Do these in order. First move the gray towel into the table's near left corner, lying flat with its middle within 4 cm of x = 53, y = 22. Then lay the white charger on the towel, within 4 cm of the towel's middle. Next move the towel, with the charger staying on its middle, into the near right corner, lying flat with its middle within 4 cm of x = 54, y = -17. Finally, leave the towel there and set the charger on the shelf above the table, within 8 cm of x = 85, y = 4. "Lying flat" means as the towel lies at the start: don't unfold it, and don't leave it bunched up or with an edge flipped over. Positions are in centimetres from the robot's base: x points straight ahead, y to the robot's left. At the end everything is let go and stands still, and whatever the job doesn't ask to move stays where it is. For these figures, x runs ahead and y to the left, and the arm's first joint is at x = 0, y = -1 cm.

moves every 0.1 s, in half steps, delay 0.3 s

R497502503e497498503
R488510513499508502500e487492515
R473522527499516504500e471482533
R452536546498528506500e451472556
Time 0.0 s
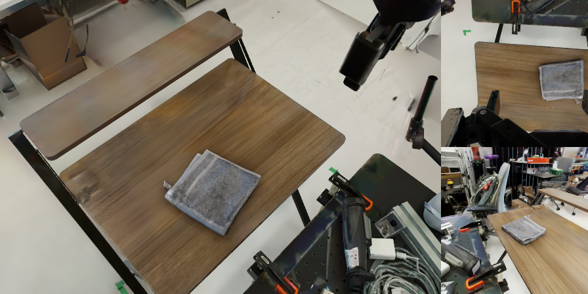C556 R551590343503599515433513427089e628517244

R434554563496538507500e428464582
R419572577494548506500e405460606
R406592590491556508500e386464627
R397614600489562509500e369472647
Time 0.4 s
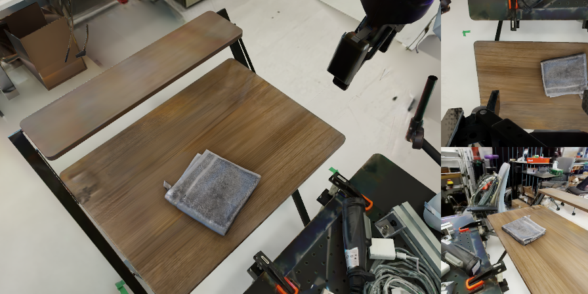C556 R548593346502599515427512433089e625515247

R393636605489568509500e359486661
R397658608487574508500e352504669
R402678605487578507500e350526675
R409694601487580507500e352548675
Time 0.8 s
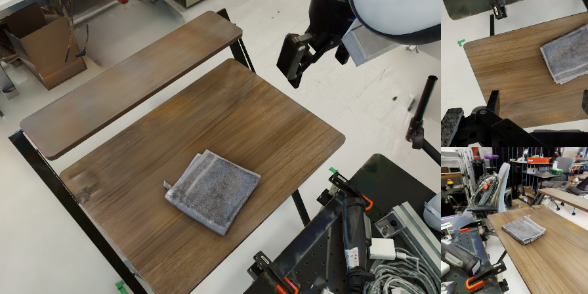C556 R536607357501599512411507454089e612511262

R417706591490580505500e358568669
R425712577490580505500e368586659
R437712566490576505500e378598646
R451706554492572504500e393606632
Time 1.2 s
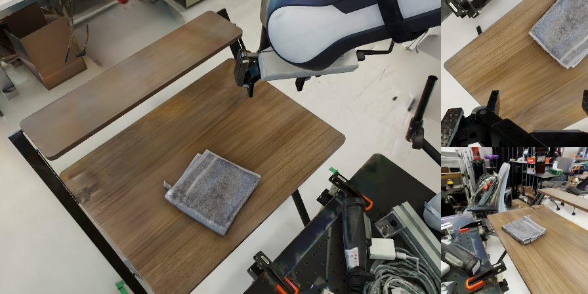C556 R524633370501600507401502490089e593513284

R463694545492568504500e409608616
R474674536495560503500e425604596
R481648527495552503500e442594578
R485614522497542503500e457578558
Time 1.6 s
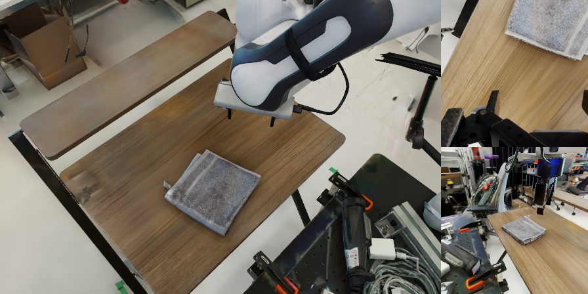C556 R517665377501600502404500526089e576525304

R486574519499530502500e473554540
R487536515499520502500e486530523
R489510513499512502500
R490498512499506502500
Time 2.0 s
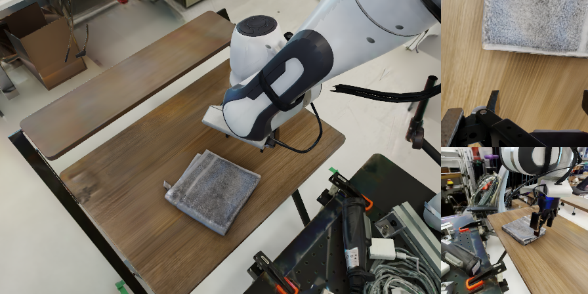C556 R516687379501600500413501549089e567538315

R493494510
R494496506
R494496505
R495498503
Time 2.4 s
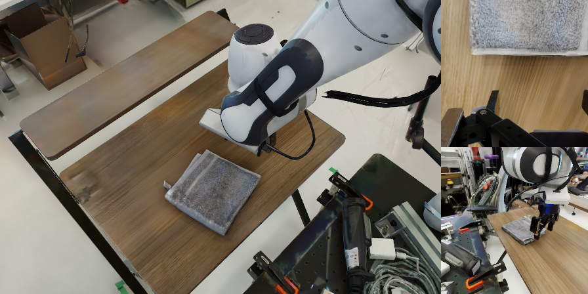C556 R515691380501600500415501553089e565541317

hold
hold
hold
hold
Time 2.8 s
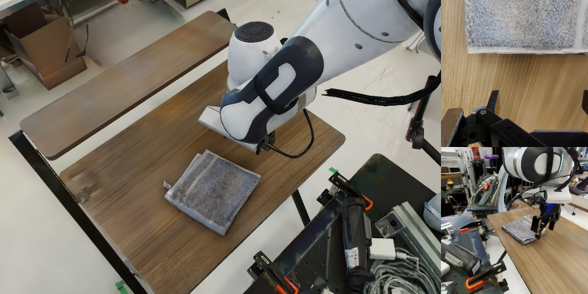C556 R514690381500600500416500554089e566541318

hold
hold
hold
hold
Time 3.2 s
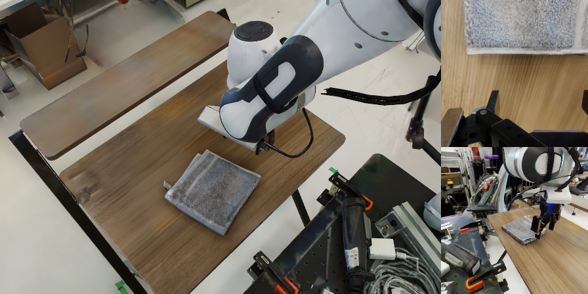C556 R514690381500600499416501554089e566541318

R501506498
R501512498
R499516497
R497520497
R494520498
R494520500
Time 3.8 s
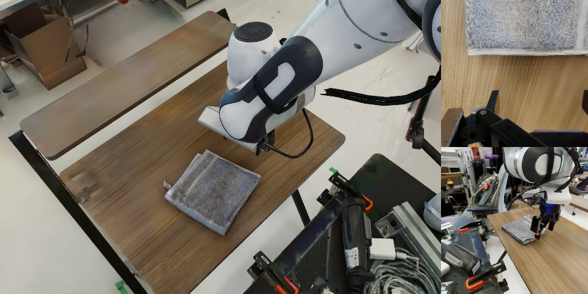C556 R514691380501600499416501554089e565542318

R495520503
R494522505
R494522506
R494522506505500504500
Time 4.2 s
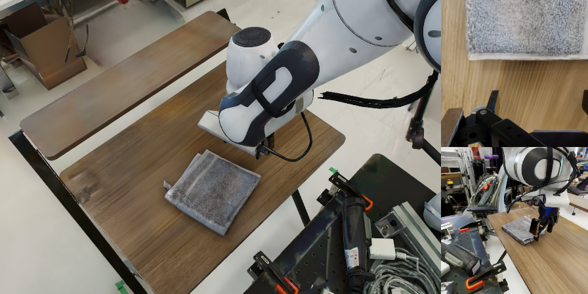C556 R515694379502600498416502554089e565543319

R494522506505500504500
R494522506
R494522506
R494522506
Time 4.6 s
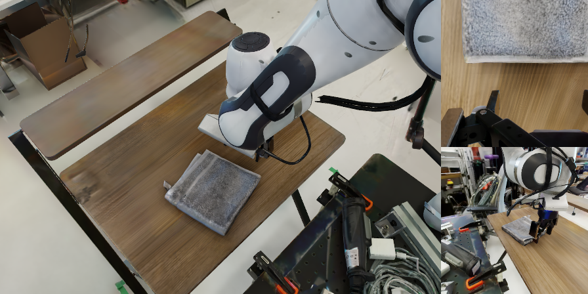C556 R515697379502600498416503554089e564545320

R494522506
R494520506
R494520506
R494520506
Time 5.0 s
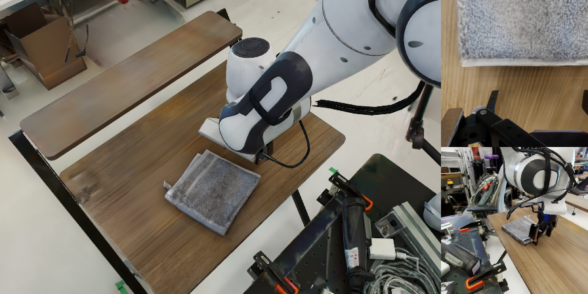C556 R515700379501600498416502554089e563547321

R494520506
R494522506
R494522506
R494522506
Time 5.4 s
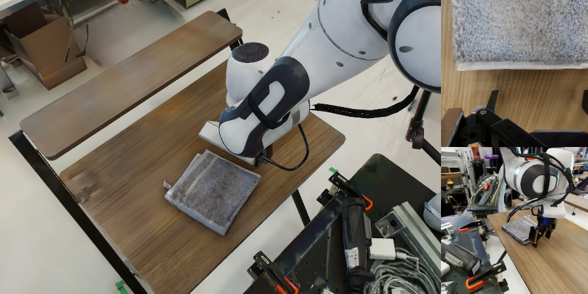C556 R514702379501600498416502554089e562549322

R494522506
R496526505
R500500500500500500500
R500500500
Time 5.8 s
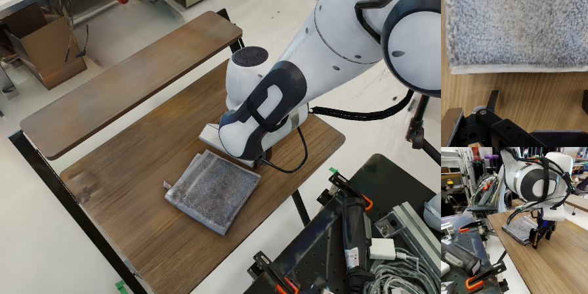C556 R514704379501600498416502554089e562551323

hold
hold
R499486497
R497472497502500501500
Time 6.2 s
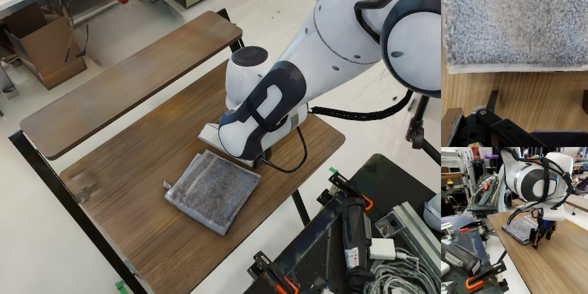C556 R514704380501600498416502554089e562551323

R494474492
R490476484504500501500
R480480458504504501500
R469482431502506501500
R469482427502506501500
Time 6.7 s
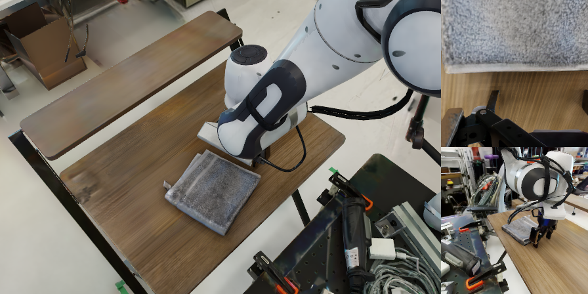C556 R513703380500600498416501554089e561550322

R465482418504508501500
R465482418506512502500
R473482426506512502500
R471484428506512500500
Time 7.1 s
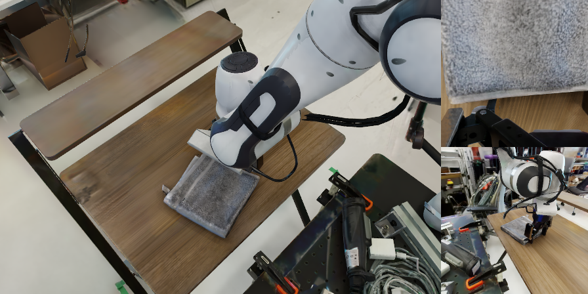C556 R507703371501600497418502557089e559549319

R468484429506512500500
R473482439506510500500
R466482437506508500500
R461482437506506502500
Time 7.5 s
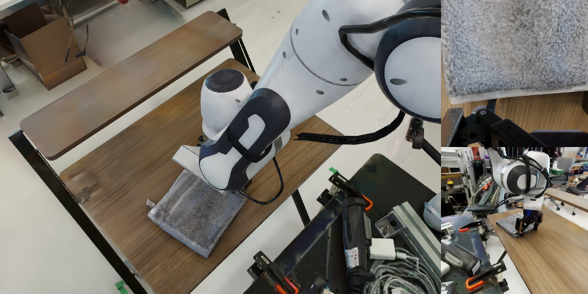C556 R501703361500600497421502561089e555548315

R467484445506504502500
R480484464506502502500
R495484484506502502500
R514470509506502502500
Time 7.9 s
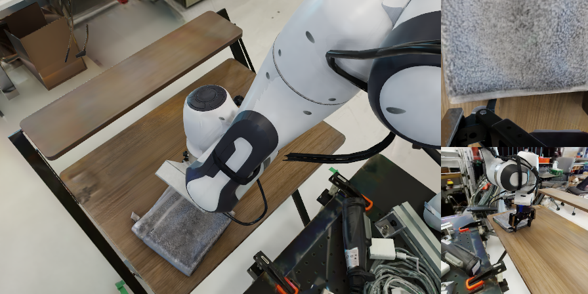C556 R493703349501600497423502564089e551548309

R529456526506502500500
R528428526506500500500
R525404514
R521416500
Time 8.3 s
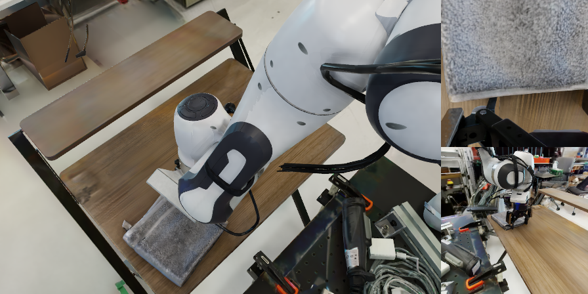C556 R491703347500600497424502565089e550547307

R521436494
R524462491
R524480491
R521490494
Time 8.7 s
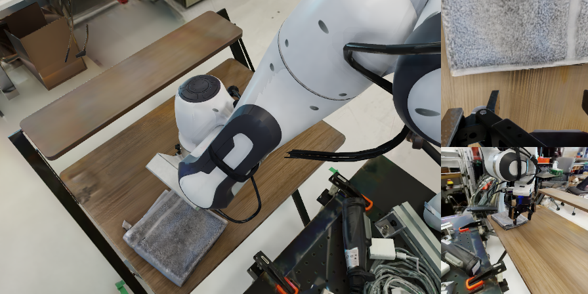C556 R491694351500600499425501566089e553542305

R511494497
R502496501
R497498503
R494500505
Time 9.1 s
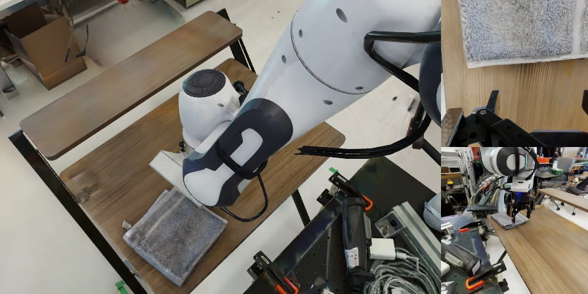C556 R494691350501600499424501566089e555539304

R494502505
R494502505
R496502505
R497502503
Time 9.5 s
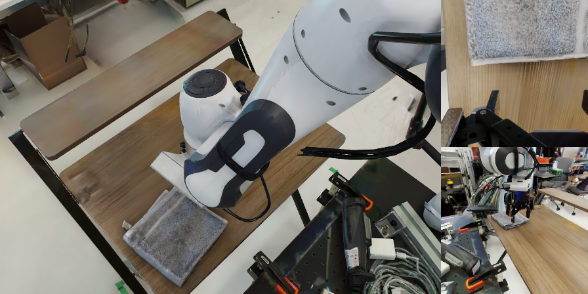C556 R495690349501600499424501565089e555538303

R497502503
R497504501
hold
hold
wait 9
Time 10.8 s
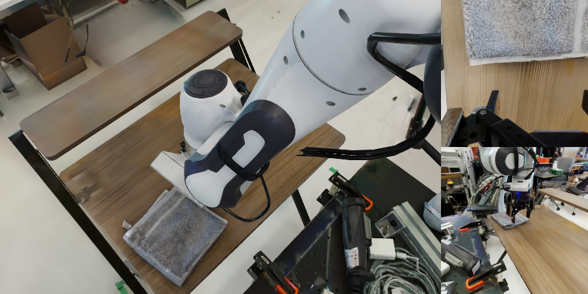C556 R494690350501600500424501565089e555538303

hold
hold
hold
hold
hold
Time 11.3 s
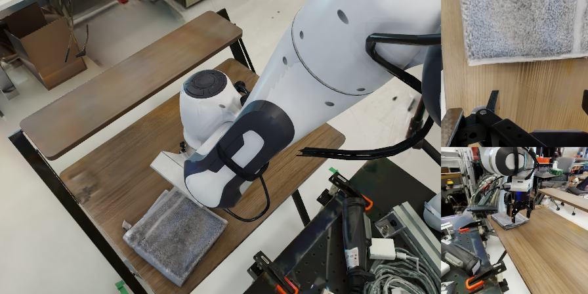C556 R494690350500600500424500565089e555538303

R514480494496484501465
R527460488494470500465
R541444482490458499467
R558428474488452498477
R571422468486448498487
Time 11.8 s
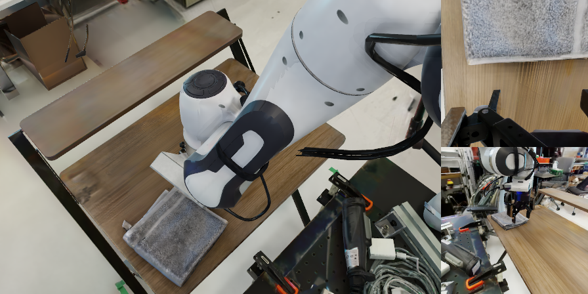C556 R494690350500600500421500562082e556538303

R577422462486446498500
R585428456486446498500
R589434453487446496500
R591442451487446496500
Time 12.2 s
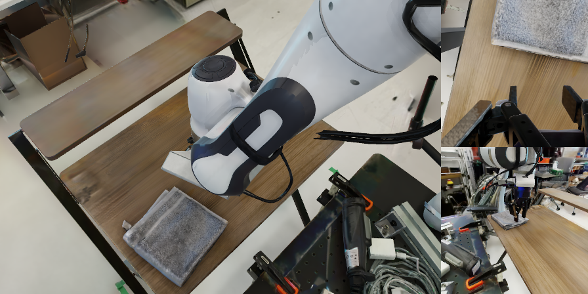C556 R499684349501600495409503542054e562533304

R593444452489446496500
R593446452488446498500
R595448452488446498500
R597446451489446496500
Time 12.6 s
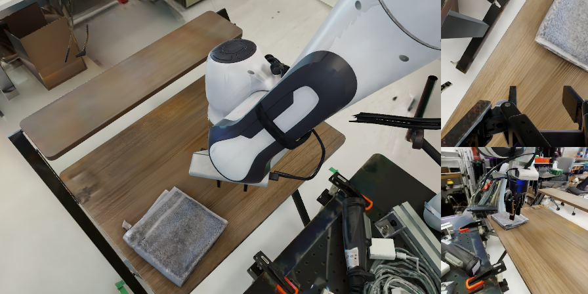C556 R508677345504599490401506515054e570526302

R600446450489446496500
R600448448489446496500
R600450448488446498500
R600454450490446499500
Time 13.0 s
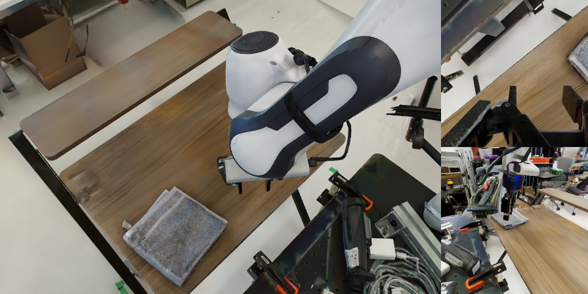C556 R519672340508599486401506488054e578521298

R597456451490446499500
R595462451490446499500
R594466450490446497500
R591472451490446497500
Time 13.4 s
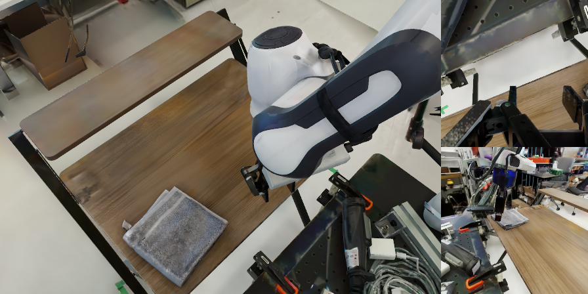C556 R532667334514598483410505457054e585516291

R589474453490446497500
R585480456490446497500
R585482458490448497500
R585488458490448499500
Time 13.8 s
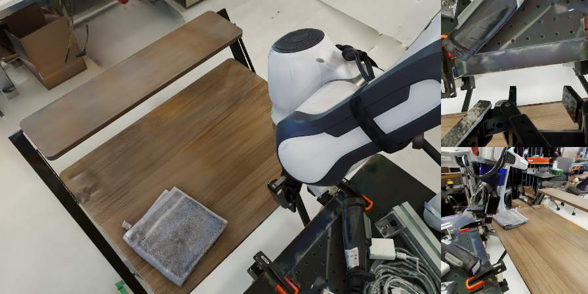C556 R542664329519597482422503437054e589514286

R587492456490448499500
R590494455490446499500
R592496456490446499500
R594502461492450499500
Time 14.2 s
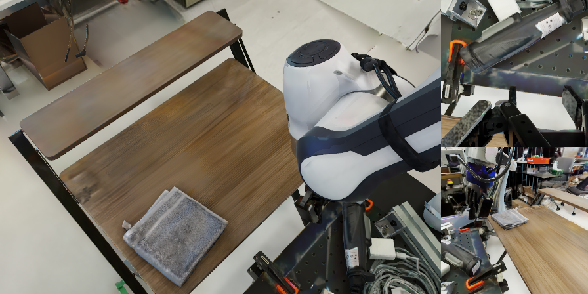C556 R551664323524595482442500418054e593512281

R593506466494456500500
R572504477497470501500
R563508486499484502500
R555510492501492503500
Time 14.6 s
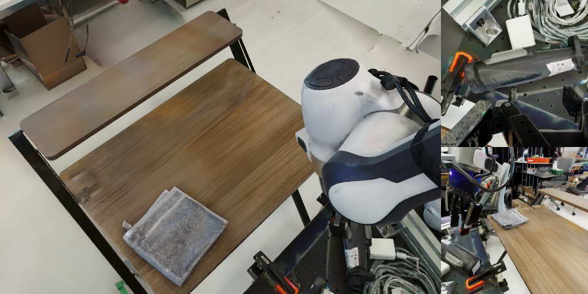C556 R562665318530594484466495406054e596511277

R552512495
R547512496
R541510496
R535508496
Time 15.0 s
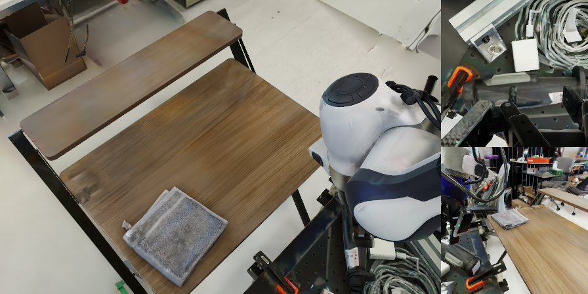C556 R570667315533593485475493403054e598510275

R531506495
R530506497
R530506497
R528506496
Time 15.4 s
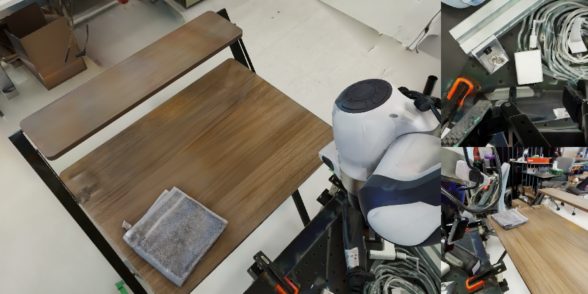C556 R575669315533593485476493403054e599510275

R524504497
R518502497
R513500498
R513498500
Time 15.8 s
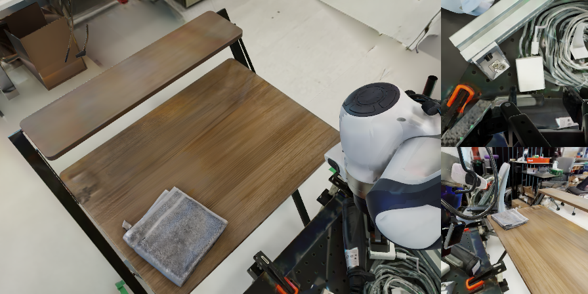C556 R577670314533593485476493403054e599510276

R513498500
R511498499
R508496501
R504496499
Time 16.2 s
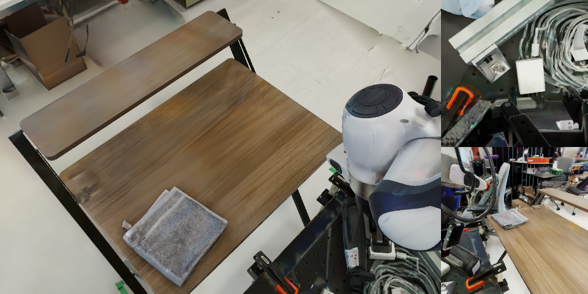C556 R578671314532593485476493403054e599510276

R502496501
hold
hold
hold
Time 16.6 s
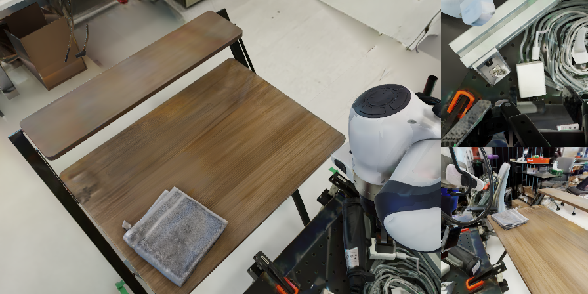C556 R579671314531594486476493403054e600510274

hold
hold
R501508498
R503512499501498498500
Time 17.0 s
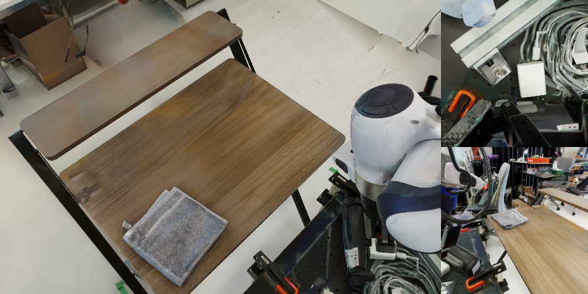C556 R579670314531594486476494403054e600510274

R505518497
R508522496501500496500
R506526494501502496500
R504528493502502494500
R504530495
R502530494502502494500
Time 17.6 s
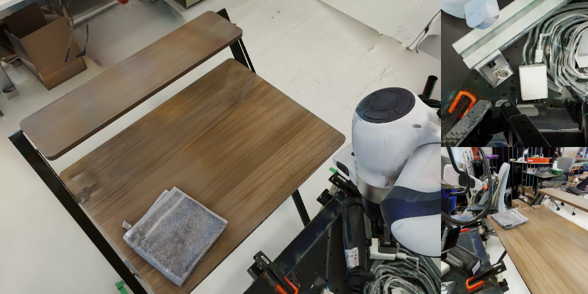C556 R581671314532594488478495402054e600510275

R502530494
R500524494
R497522495
R499522496
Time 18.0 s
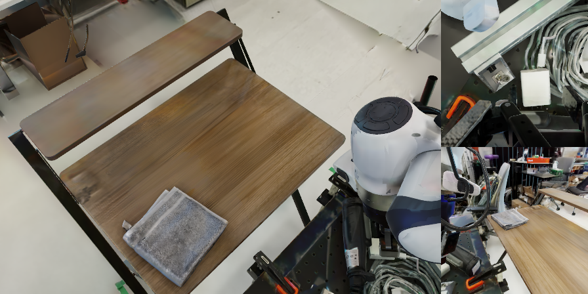C556 R582674314534593489480496402054e598511278

R499524497
R501528496
R501530496
R501530496
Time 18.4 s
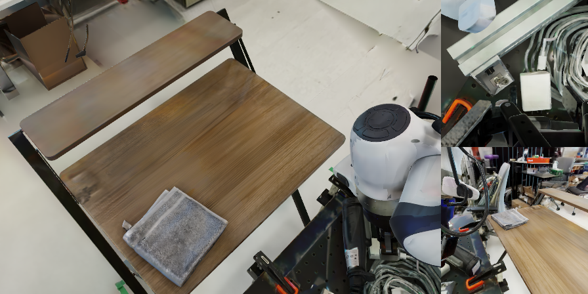C556 R583676313534593490480497402054e597511281

R501530496
R501530498
R501530498
R500530500
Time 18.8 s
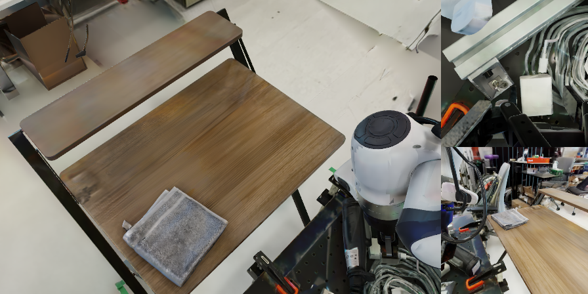C556 R584679313535593490480497402054e596512285

R502530501
R499528502
R497524501
R495518503
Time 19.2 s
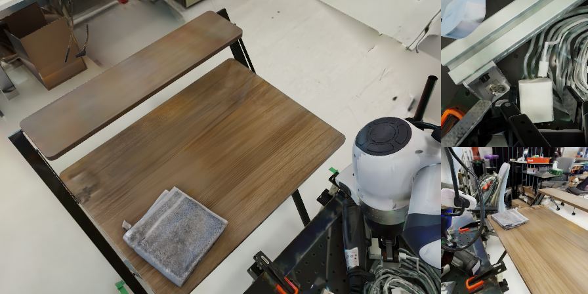C556 R585682312535593490480497402054e594513289

R494514505
R494512505
R494510505
R494510505
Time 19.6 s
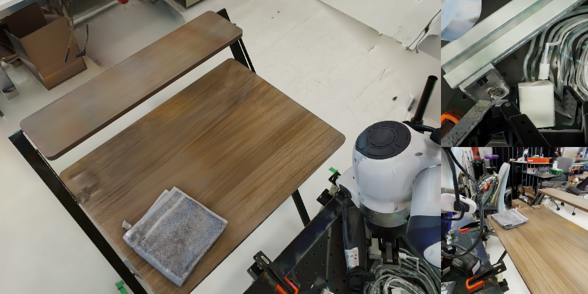C556 R586683312535593489480496402054e593515292

R495510503
R497508501
R498504499
hold
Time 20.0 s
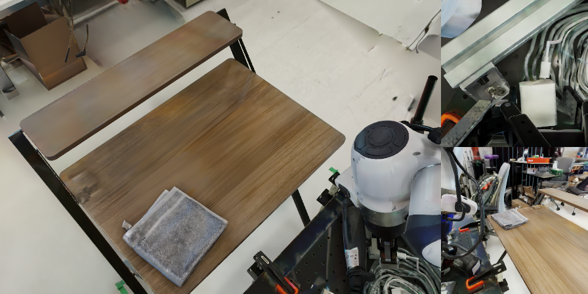C556 R585684312535593489479497402054e593515293

hold
hold
R500498500502498501460
R500498500502498501460
